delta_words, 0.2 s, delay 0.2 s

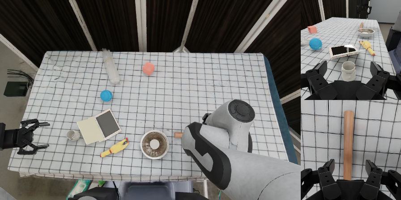R 248 731 140, 2 100 1, -1 1 -100, 61. L -440 709 129, 93 32 18, 19 1 -98, 85. Camera 830, 1 92 38, 100 -1 0

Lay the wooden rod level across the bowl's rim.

R left 4 down 2 away 8 tipleft 1 close 1 L right 0 close 1
